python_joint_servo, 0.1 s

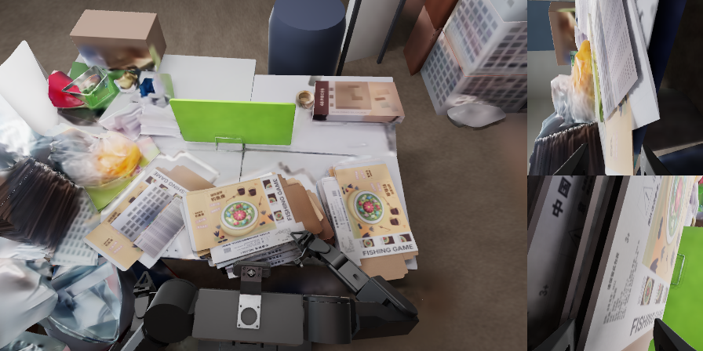R joints -11 48 46 -102 55 14 -13, 365 -155 118, 52 71 -49, 29 39 87, 50. L joints -42 -34 -2 82 -49 36 -8, 185 463 52, 94 24 -24, -23 -6 -97, 33. Camera -101 -35 1410, 51 2 -86, 5 -100 1
right.servo_j([-0.196, 0.840, 0.810, -1.783, 0.952, 0.241, -0.234])
right.gripper.move(0.050)
left.servo_j([-0.729, -0.598, -0.035, 1.430, -0.858, 0.628, -0.138])
left.gripper.move(0.033)

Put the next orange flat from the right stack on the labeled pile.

right.servo_j([-0.162, 0.920, 0.806, -1.809, 0.934, 0.190, -0.237])
left.gripper.move(0.034)
